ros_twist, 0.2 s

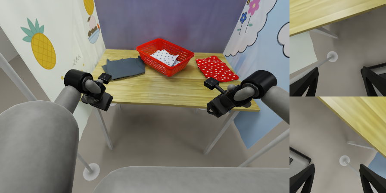R 472 -246 113, 41 6 -91, 54 -82 19, 66. L 495 261 108, 44 4 -90, -29 -94 -18, 66. Base. Camera 63 58 595, 70 1 -71, 1 -100 0

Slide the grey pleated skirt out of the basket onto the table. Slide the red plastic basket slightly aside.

right_twist: {linear: {x: -0.002, y: 0.037, z: 0.008}, angular: {x: -0.18, y: 0.17, z: 0.66}}
right_gripper: {position: 0.067}
left_twist: {linear: {x: -0.009, y: -0.011, z: -0.004}, angular: {x: 0.04, y: 0.14, z: -0.34}}
left_gripper: {position: 0.065}
cmd_vel: {linear: {x: 0.000, y: 0.000}, angular: {z: 0.00}}
